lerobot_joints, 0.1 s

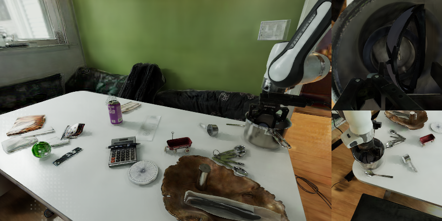R joints -17 20 -1 -142 3 164 40, 449 -145 59, 1 0 -100, 87 50 1, 71. Camera 237 572 434, 71 -56 -43, -63 -78 -2
{"j1.pos": -16.6, "j2.pos": 20.5, "j3.pos": -0.6, "j4.pos": -141.9, "j5.pos": 2.7, "j6.pos": 164.2, "j7.pos": 39.5, "grip.pos": 80}

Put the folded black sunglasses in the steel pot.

{"j1.pos": -16.2, "j2.pos": 8.8, "j3.pos": -1.4, "j4.pos": -144.5, "j5.pos": 1.6, "j6.pos": 154.4, "j7.pos": 40.4, "grip.pos": 80}
